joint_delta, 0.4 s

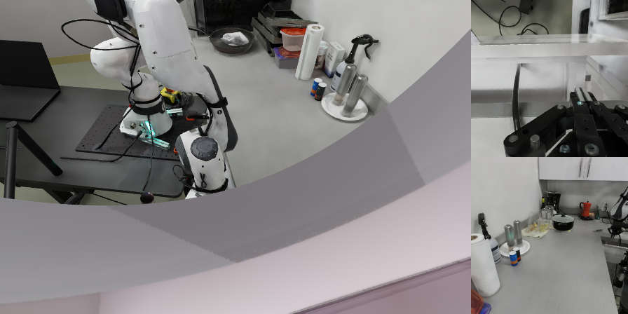R joints -44 28 -4 -137 8 167 16, 332 -374 20, 3 -1 -100, 94 34 3, 2. Camera 440 -747 795, -7 63 -77, 99 11 0

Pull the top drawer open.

R498514489509490484492499
